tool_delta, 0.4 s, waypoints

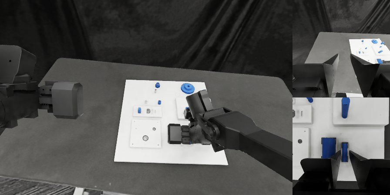R 170 516 235, 1 94 35, 100 0 -2, 22. L -198 263 223, 6 63 77, 100 -1 -7, 30. Camera 547, 2 78 62, 100 -2 0

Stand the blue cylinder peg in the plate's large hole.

R510500475500500500501 L500500500500500500499
